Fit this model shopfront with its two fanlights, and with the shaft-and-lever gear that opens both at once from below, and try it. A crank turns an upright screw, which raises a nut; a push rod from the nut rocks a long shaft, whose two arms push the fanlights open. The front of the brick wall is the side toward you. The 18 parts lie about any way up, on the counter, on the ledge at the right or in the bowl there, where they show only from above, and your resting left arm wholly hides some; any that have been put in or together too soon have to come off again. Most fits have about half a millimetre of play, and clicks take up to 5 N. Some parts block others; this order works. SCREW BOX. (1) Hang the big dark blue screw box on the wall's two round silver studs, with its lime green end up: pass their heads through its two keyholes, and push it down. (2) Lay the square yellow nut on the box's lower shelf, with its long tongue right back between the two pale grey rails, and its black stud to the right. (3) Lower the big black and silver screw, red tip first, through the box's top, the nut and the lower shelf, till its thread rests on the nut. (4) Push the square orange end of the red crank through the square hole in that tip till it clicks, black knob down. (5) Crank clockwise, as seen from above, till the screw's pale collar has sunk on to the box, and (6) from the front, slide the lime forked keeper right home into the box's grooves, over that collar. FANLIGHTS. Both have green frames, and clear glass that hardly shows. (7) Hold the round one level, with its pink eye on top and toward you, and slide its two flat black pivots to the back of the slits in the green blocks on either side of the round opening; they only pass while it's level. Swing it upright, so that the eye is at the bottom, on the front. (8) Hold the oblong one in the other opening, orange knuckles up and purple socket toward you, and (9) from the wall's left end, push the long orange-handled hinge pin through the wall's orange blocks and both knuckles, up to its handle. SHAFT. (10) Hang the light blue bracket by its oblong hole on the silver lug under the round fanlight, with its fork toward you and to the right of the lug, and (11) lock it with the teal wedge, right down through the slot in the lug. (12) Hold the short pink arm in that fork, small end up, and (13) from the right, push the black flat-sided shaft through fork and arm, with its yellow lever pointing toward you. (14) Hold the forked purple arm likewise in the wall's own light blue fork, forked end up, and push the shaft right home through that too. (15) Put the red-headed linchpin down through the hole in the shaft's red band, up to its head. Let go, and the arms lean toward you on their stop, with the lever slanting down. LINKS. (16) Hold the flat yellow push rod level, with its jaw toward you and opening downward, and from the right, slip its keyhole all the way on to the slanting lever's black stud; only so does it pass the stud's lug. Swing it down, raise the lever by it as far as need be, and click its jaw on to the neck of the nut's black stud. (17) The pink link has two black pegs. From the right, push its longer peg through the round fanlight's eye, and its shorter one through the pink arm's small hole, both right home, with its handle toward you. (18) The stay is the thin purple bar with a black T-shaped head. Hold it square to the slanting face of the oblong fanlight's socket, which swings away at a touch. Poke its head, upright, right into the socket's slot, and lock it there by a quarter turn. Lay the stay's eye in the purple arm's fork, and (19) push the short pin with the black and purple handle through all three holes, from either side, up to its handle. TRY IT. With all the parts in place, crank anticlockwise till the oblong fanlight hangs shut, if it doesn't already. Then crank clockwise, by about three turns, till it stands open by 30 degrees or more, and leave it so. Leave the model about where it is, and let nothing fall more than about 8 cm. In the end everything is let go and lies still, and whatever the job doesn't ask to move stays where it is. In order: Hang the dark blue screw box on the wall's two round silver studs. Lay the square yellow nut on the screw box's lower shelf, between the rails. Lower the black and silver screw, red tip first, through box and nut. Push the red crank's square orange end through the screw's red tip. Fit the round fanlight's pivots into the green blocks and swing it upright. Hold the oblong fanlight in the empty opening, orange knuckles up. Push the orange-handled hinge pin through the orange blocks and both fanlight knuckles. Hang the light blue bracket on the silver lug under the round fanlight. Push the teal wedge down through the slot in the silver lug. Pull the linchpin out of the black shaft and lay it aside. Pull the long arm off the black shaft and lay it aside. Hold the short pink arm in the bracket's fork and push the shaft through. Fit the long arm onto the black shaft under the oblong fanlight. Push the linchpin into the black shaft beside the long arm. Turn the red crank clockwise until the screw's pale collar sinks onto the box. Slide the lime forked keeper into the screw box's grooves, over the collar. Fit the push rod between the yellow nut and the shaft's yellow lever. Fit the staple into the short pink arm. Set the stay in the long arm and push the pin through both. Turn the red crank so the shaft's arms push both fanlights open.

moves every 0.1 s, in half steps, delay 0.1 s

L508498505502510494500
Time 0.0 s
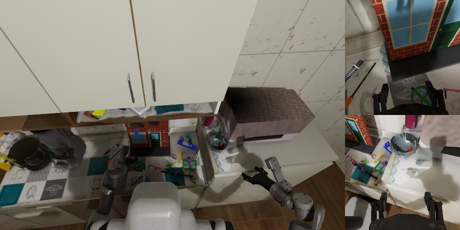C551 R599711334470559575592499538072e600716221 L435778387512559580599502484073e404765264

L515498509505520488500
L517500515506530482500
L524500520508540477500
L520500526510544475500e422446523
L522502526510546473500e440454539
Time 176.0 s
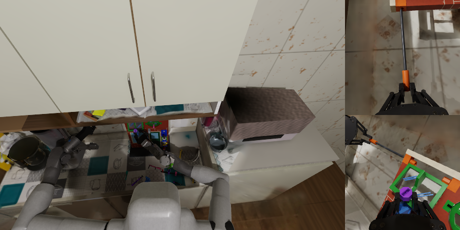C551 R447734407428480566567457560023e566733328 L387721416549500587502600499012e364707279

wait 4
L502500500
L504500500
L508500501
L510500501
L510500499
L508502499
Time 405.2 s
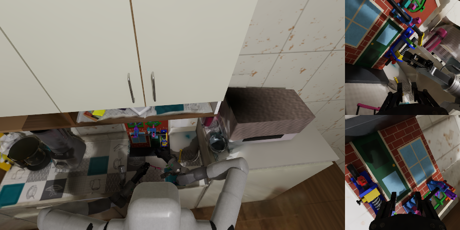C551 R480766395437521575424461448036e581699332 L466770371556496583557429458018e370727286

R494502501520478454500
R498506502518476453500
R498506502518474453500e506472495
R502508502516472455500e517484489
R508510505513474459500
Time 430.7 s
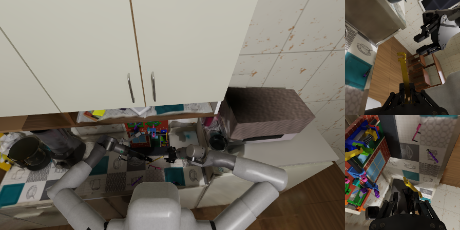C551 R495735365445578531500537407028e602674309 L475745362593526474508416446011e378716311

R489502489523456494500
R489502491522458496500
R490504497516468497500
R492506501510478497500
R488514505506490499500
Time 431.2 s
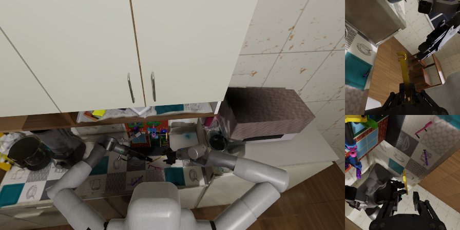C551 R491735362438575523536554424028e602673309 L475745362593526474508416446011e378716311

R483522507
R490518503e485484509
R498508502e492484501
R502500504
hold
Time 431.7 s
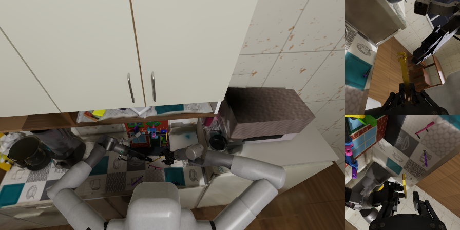C551 R489738363438575523537554424028e599671311 L475745362593526474508416446011e378716311

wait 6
R494506501503496492500
R486514505503494486500
R482518504503496490500
R481520506e473480516
R484524505e475482514
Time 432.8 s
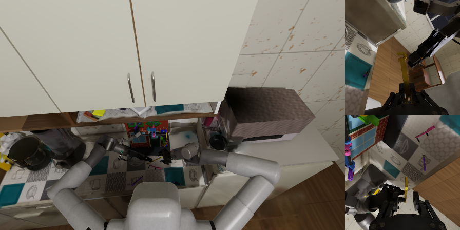C551 R485742364441578523541553426028e594669315 L475745362593526474508416446011e378716311

R487524507
R488518505500500500485
R490516501498500500485
R494512501498500500477e484484505
R496508502500500500485e484480501
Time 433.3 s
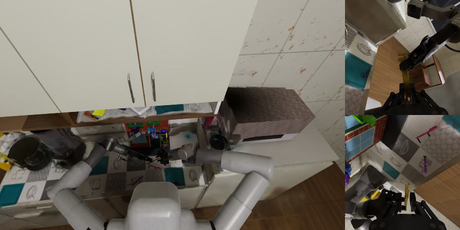C551 R482746365441578523541553426005e590667317 L475745362593526474508416446011e378716311

R502502502500500498495
hold
hold
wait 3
L498500500500500500514
L496500500500500500512
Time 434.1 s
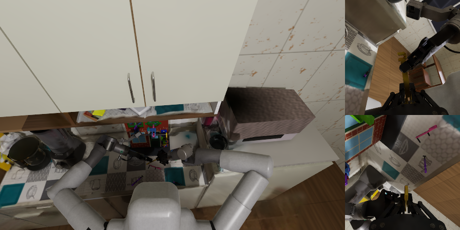C551 R482746365442578522542553426004e589665318 L475745362593526474508416446012e378715311

L496500502500500500509
L496502504
L490500505e496480502
L483498507e496476502
L471496512
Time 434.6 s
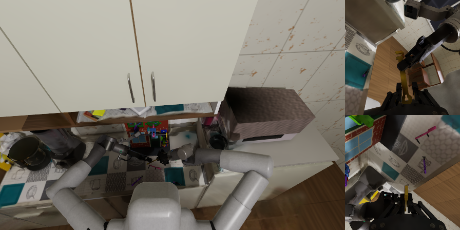C551 R483747365442578523542552426004e589665318 L474744362593525473507416446021e378714311

L465494513
L463492515
L463492515
L477496510
L491502507e498488500
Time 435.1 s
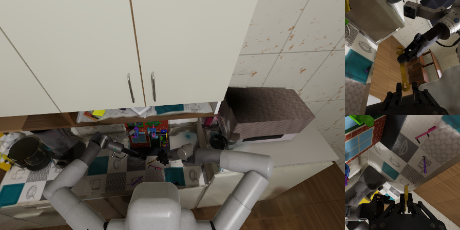C551 R483746365442578523542552426004e589665318 L466741365593525474508416446021e377710310

L498504504e500490502
L496504504
hold
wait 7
L502506502510496499500
L501512506518494496500
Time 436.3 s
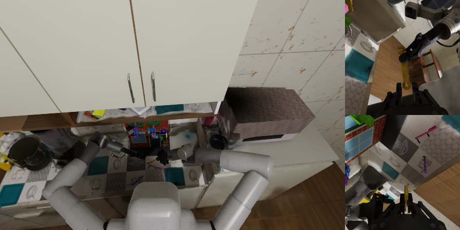C551 R482746365442578523542552426004e588665318 L465743366593527477509418443021e375710309

L501516506531490491500
L501522508541486489500
Re492484495 L497526508545486490500
Re490482495 L499526508547486490500
R504498504498510502497 L499526510549486494500
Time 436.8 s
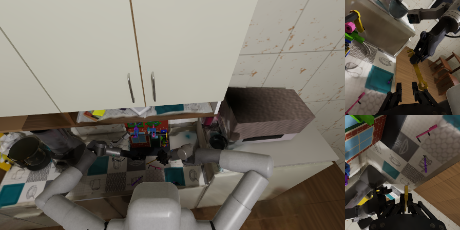C551 R482746365442578523542553426004e588664317 L465748370597523498512445417021e371712300

R504494504494520505497 L499524510549486496500
R506490504487530509497 L497522510549486496500
R510486505483540511497 L497522508546484498500
R515488507483546513497 L497522508546484500500
R518490506481546514497 L499522508546484502500
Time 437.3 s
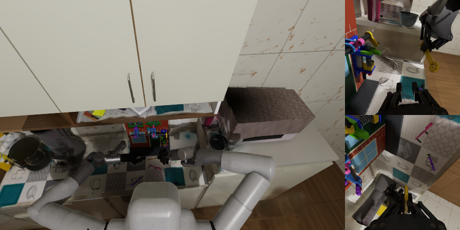C551 R485744367444577532512545412004e591665316 L463754374596517523525488404021e367713291

R524496506479546514497 L497524508546482504500
R527498508479546512497 L498524506546482504500
R531502509479546512497 L498524502544480506500
R533504511481546514497 L498524502542478508500
R539508513481546512497 L498520498534480505500
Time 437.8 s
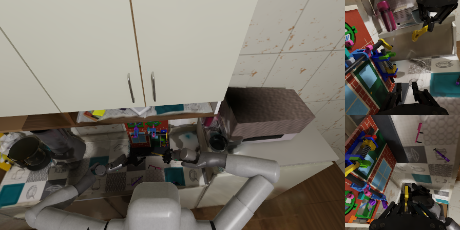C551 R491743369449577539472528408004e595669314 L462759378589508544541528413021e366714287

R541512513479548512497 L498518498528482504500
R541514517481550512497 L502514496520488504500
R542518520483548511497 L504508494512492501500e503518492
R540520521483548509497 L504504496506496501500e501514492
R542522524483552507497 L504502498
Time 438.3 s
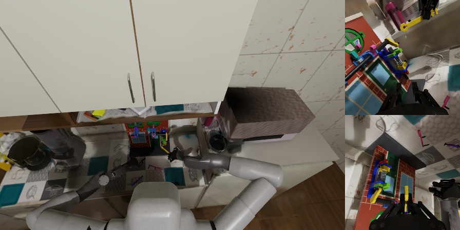C551 R503747374461580546429505430004e598673313 L460762378582501557550547427021e367717285

R536524529486552505497 L506498499
R529526533486552503497 L504498500
R521526534488554501497 L504498498
R513524535490554497497e452502544 L504498498
R501520532492546495497e442502547 L504498498
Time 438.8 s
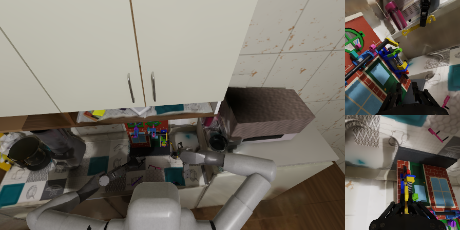C551 R509752382482585550404497472004e592672319 L461762378582501557550547427021e367718285

R490516529496540496497
R486510525499528494497
R482508519499518494497
R482504519498510496497
R479502516
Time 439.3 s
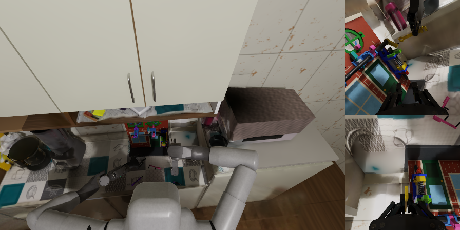C551 R505754387495586551400499492004e580672327 L461762378582501557550547427021e367718285

R491502511e476482504
R502502504e486482499
R510498505
R508500503
R508500503
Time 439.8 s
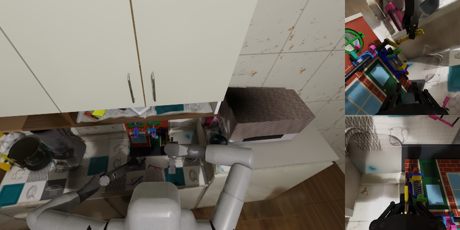C551 R502755388495586550400499492004e576671329 L461762378582501557550547427021e367718285

R508500503
R506500501
hold
hold
hold
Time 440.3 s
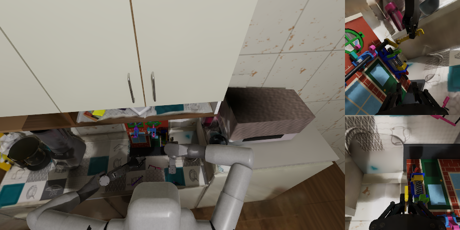C551 R503755389496586551400500494004e576671329 L461762378582501557550547427021e367718285

hold
R498502498
R498502498
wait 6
R496502500
R494502499
R494500499
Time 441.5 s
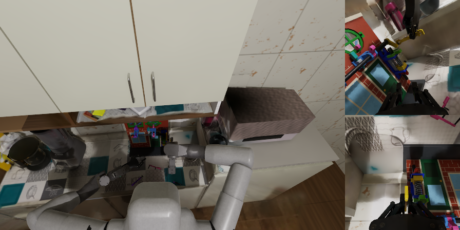C551 R503755388496586551400500493004e575670329 L461762378582501557550547427021e367718285

R494498501
R492498503e486484499
R492498503e484482499
R492496501
R492498499
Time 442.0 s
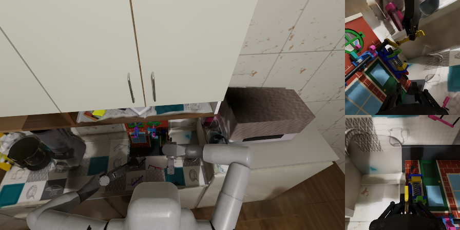C551 R501755388497586551400500494004e573668329 L461762378582501557550547427021e367718285

R492498499
R492498501
R492498501
R494498499
R496498500e494488498
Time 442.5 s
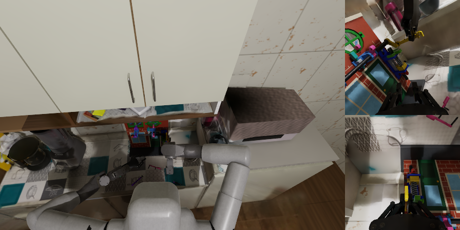C551 R500755388497586551400500494004e572668329 L461762378582501557550547427021e367718285

Re494488498
hold
hold
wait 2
R494500499
R488502499500502500497
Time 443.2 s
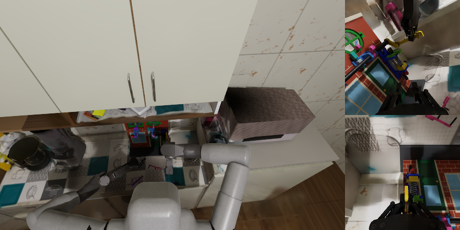C551 R499755388497586551400500494004e571667329 L461762378582501557550547427021e367718285

R490500499
R494500499
hold
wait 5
R498506502514500503497
R500514504526500502497
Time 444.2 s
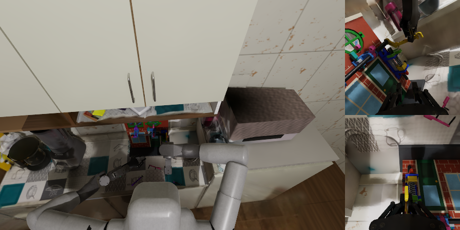C551 R498755389497584554400499495004e569667330 L461762378582501557550547427021e367718285

R500518502530498503497
R500518504530498503497
R500518504530498501497
R500516504532498501497
R499520506522498500508
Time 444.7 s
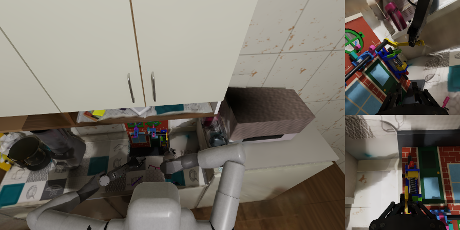C551 R498759390495567574400499495004e567669331 L461762378582501557550547427021e367718285

R499522508512498499500
R501524512510498501500
R503524514510500501500
R503522514510500499500
R503520516510500499500
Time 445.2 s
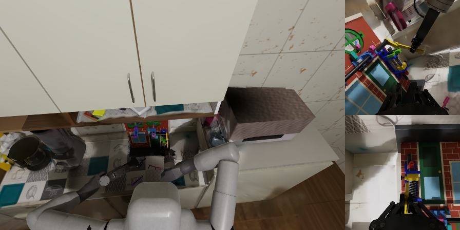C551 R498764393494557582400498494005e562673334 L461762378582501557550547427021e367718285

R503518516510500499500
R503516516510500499500
R503512516510500499500
R502510518510500499500e497528508
R502508518510500501500e501532508
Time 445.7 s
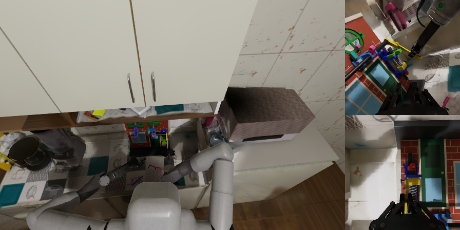C551 R497767397494548587400500493005e557678337 L461762378582501557550547427021e367718285

R502506520510502503500
R504502522512502501500
R502500522512500499500
R502498524512500499500e504526504
R502496526512500499500e510530505
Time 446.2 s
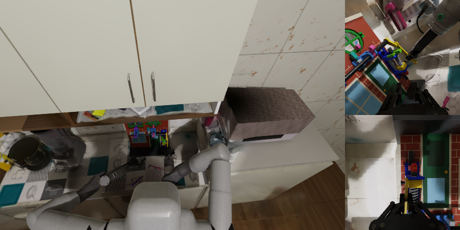C551 R497768402493539592400500493005e556683338 L461762378582501557550547427021e367718285

R503498516510502501500
R503496508510502501500
R502498504506500501500
Re508510501
Re508508501
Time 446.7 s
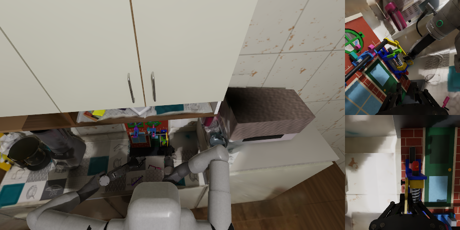C551 R497768404493534594400500493005e556687339 L461762378582501557550547427021e367718285

hold
R504498502
R504498502
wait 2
R504496500
R508496501
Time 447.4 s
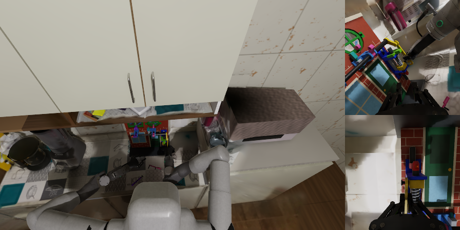C551 R497768404494534594400499493005e557688339 L461762378582501557550547427021e367718285

R506496504
R503498508
R503498512e518518500
R503498514e520522500
R503502508
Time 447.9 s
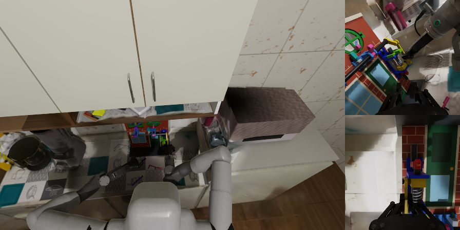C551 R498767406493533594400500493005e559689339 L461762378582501557550547427021e367718285

R502502502
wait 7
R502502498500500500490
hold
R500502500
hold
R500500504
R499500506e510512499
R499498508e510514499
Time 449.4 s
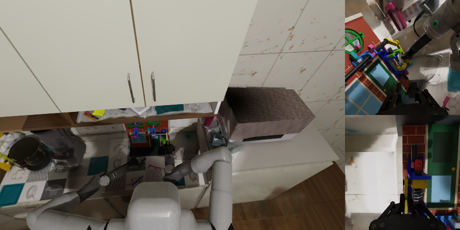C551 R498767407493534594400500493004e560690339 L461762378582501557550547427021e367718285

R499496510
R499494512
R499492514
R501488516
R502482518506502502497
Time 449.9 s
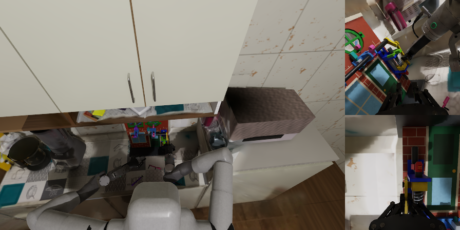C551 R498768408493535593400500493004e561692338 L461762378582501557550547427021e367718285

R502482518506502502497
R501482516
R501482514
R501482514
R501482514
R501482514
R501482514
R501482514
R501482514
R501482514
R501482514
R501482514
R501482514
R501482514
R501482514
R499492508502500500497
R500500500
hold
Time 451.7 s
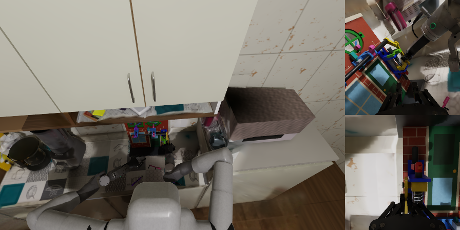C551 R498768408493534594400499493004e562692338 L461762378582501557550547427021e367718285

hold
hold
hold
R500492498498500500508
R501488494
R498488496
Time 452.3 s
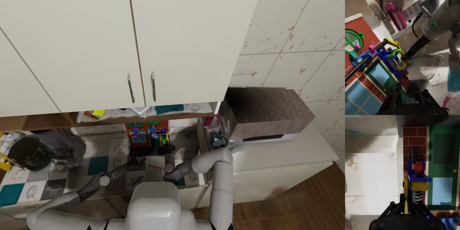C551 R498768408494535594400500493004e562692338 L461762378582501557550547427021e367718285

R498494498
R498496500
R498496500
R498496500
R498496500
R498496500
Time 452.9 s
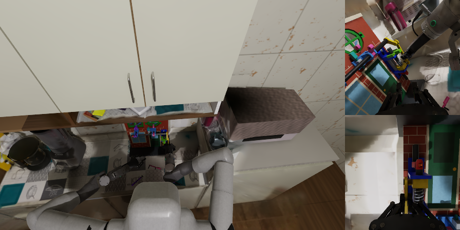C551 R498767407494535593400500493004e562691338 L461762378582501557550547427021e367718285

hold
hold
hold
hold
hold
